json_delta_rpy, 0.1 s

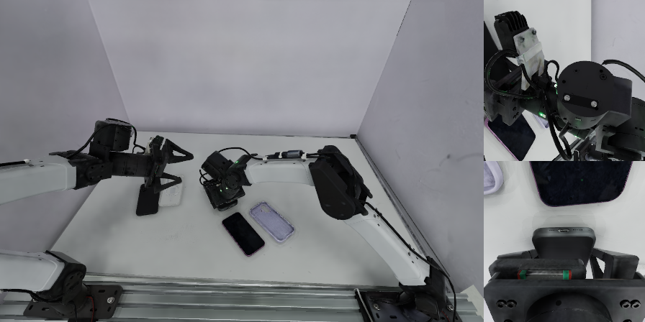R 343 75 20, 41 24 -88, -52 86 -1, 75. L 272 176 219, 38 -82 -42, -1 -46 89, 99. Camera -198 11 652, 76 0 -65, 1 -100 2

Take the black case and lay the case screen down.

{"right": {"position": {"x": -0.3, "y": -0.4, "z": -1.0}, "rotation": {"roll": 0.1, "pitch": 0.0, "yaw": 0.1}, "grip": 0.55}}
